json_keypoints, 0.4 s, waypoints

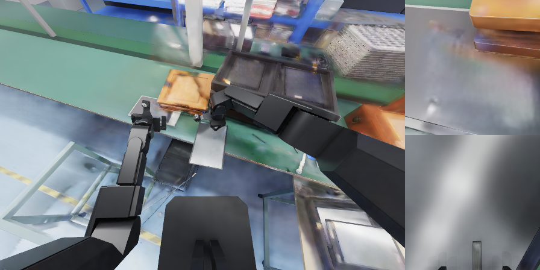R 585 -38 28, 0 0 -100, 99 13 0, 29. L 610 272 76, 85 9 -51, 2 -99 -16, 99. Base. Camera 217 24 581, 50 1 -87, 0 -100 0
{"right": {"points": [585.0, -38.0, 148.5, 560.4, -41.2, 28.5, 609.2, -34.6, 28.4]}, "left": {"points": [507.2, 261.0, 137.6, 610.6, 213.5, 66.8, 608.7, 331.1, 85.3]}, "base": [0.0, 0.0, 0.000]}

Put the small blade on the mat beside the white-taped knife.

{"right": {"points": [587.3, -37.9, 131.3, 562.7, -41.0, 11.3, 611.8, -34.0, 11.3]}, "left": {"points": [507.2, 261.0, 137.5, 610.5, 213.6, 66.6, 608.6, 331.1, 85.2]}}
